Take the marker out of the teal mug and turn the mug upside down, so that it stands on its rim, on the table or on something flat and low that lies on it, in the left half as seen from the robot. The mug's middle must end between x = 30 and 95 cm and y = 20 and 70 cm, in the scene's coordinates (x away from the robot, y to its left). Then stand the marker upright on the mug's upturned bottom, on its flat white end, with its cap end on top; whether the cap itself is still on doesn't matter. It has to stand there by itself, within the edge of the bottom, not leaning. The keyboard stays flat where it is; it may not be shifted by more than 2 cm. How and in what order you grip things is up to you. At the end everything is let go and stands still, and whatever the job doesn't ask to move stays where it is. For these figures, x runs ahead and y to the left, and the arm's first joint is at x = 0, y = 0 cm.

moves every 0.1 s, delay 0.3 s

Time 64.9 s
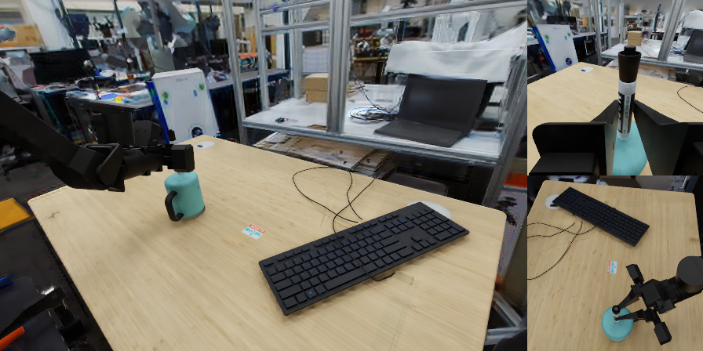C528 R440558409526527593596500473014

hold
hold
hold
R500501500
R501504500
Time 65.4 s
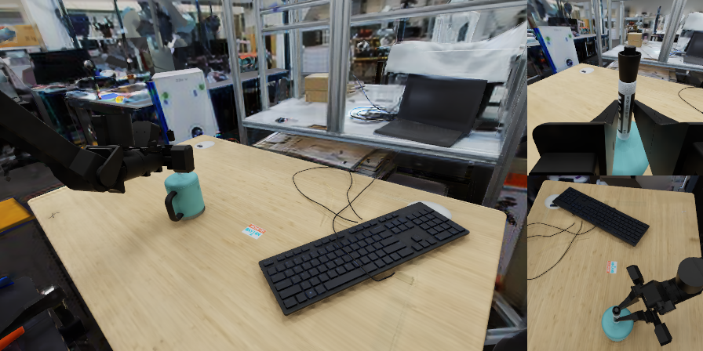C528 R440558409526526593596500473014

R500504500
R500505500
R500505500
R500504500
R500504499
R500505500
R499505500
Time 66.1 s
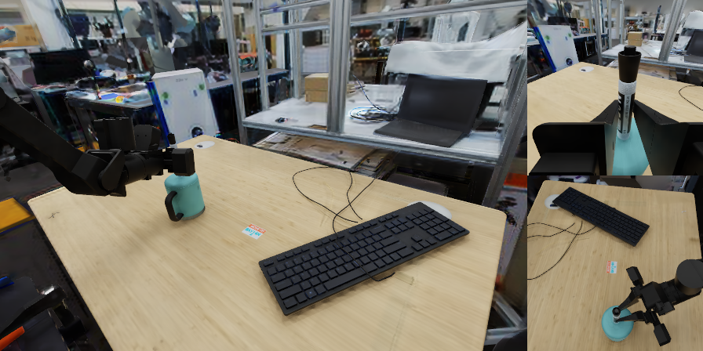C528 R440561409526527593596500473014

R500500500
R500500500
hold
hold
hold
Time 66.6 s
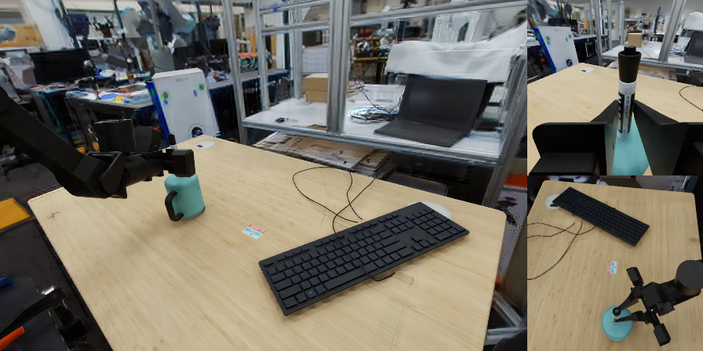C528 R440561409526526593596500473014

hold
R500501500500500500534
R499500500500500500534
R500501500500500500523
hold
hold
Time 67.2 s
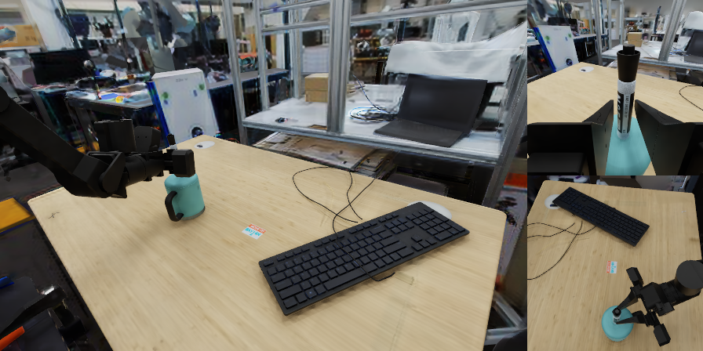C528 R440561409526526593596500473045

hold
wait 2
R498496495
R497493490
R494484479
R492478471
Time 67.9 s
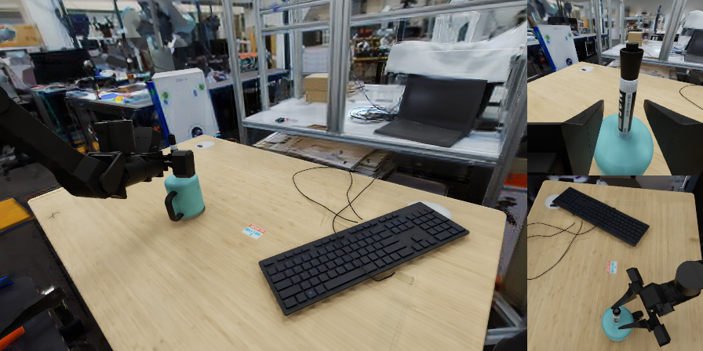C528 R440561409526526593596500473047

R491476467
R491476468
R493483475
R496488483
R498495492
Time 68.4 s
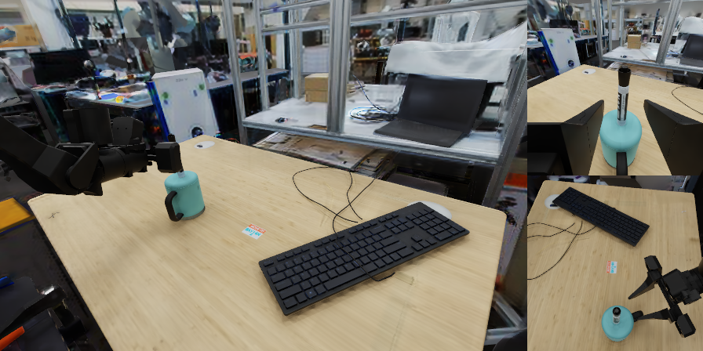C528 R436550396526526593596500473047

R499499498
hold
hold
hold
hold
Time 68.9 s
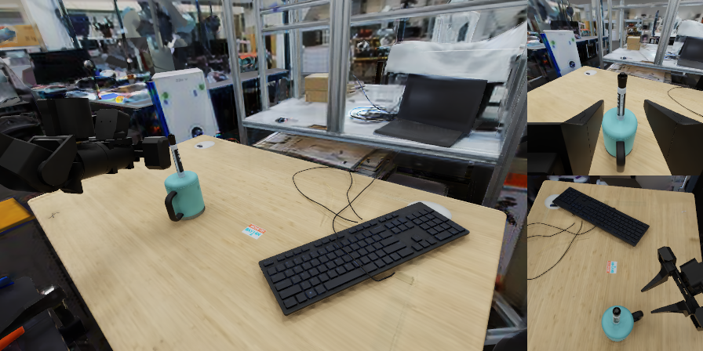C528 R435547391526526593596500473047

hold
hold
hold
hold
hold
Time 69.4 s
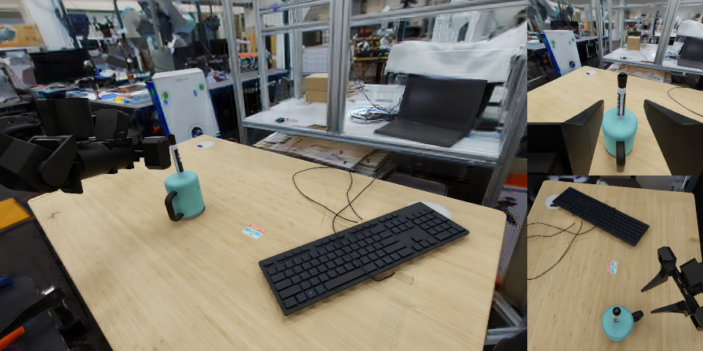C528 R435547391526526593596500473047

hold
hold
hold
hold
hold
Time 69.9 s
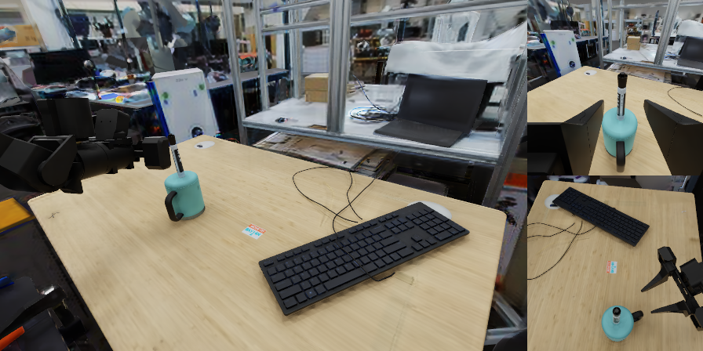C528 R435547391526526593596500473047

done
